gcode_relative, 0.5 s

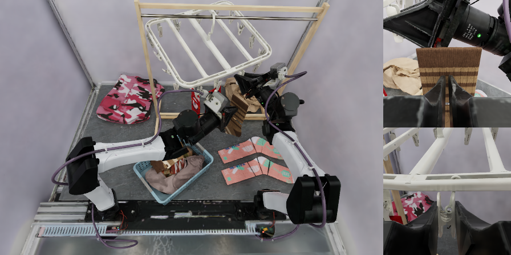R 377 -191 406, 73 57 37, 62 -78 -3, 19. L 248 -159 372, 59 -78 21, -81 -59 4, 3. Camera -193 1 891, 57 -2 -82, -1 -100 2

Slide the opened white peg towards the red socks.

T1 G91 G1 X-0.6 Y1.1 Z-0.8 A0.0 B0.2 C-3.9 S0.0
T2 G91 G1 X-46.7 Y35.5 Z25.3 A2.0 B1.4 C0.7 S0.4
